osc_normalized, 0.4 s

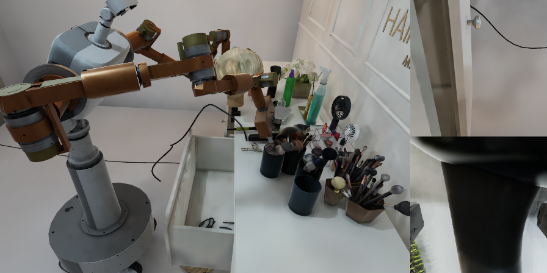R 651 57 40, 40 17 -90, -17 -95 -25, 67. L 427 464 68, -1 1 -100, -100 1 1, 84. Camera 459 -862 643, -8 82 -56, 99 10 0

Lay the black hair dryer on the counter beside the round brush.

[-0.174, -0.056, 0.280, 0.035, -0.003, 0.007, -0.58, 0.000, 0.000, 0.000, 0.000, 0.000, 0.000, -1.00]
